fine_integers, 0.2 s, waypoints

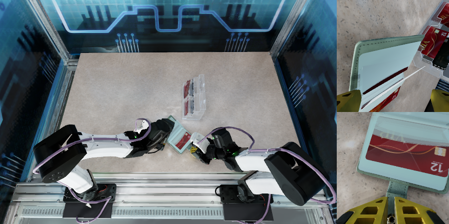R 183 -110 15, 33 68 -66, 90 -43 1, 5. L 241 2 73, 60 -42 -68, 57 -38 73, 71. Camera -169 -12 933, 51 1 -86, 1 -100 -1
18290,-10990,1540,-21301,-13538,-9690,539,24063,195,7292,20989,11042,4660,7060

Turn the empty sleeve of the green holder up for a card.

18288,-10963,1568,-21279,-13538,-9699,503,23899,1591,5344,21462,10943,4609,7031
